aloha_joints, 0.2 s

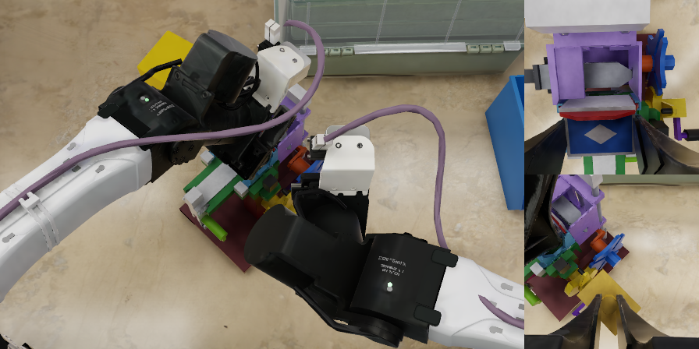R joints 65 78 63 -40 52 49, 227 -65 204, 85 0 -53, 0 -100 0, 16. L joints -39 98 82 -36 4 4, 329 30 164, 42 -43 -80, -70 -71 1, 64. Camera 1 1 849, 38 1 -93, 0 -100 -1
[-0.678, 1.715, 1.428, -0.621, 0.064, 0.073, 0.71, 1.138, 1.360, 1.104, -0.707, 0.905, 0.851, 0.17]

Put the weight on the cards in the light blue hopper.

[-0.675, 1.727, 1.425, -0.613, 0.069, 0.075, 0.25, 1.138, 1.360, 1.104, -0.707, 0.905, 0.851, 0.00]
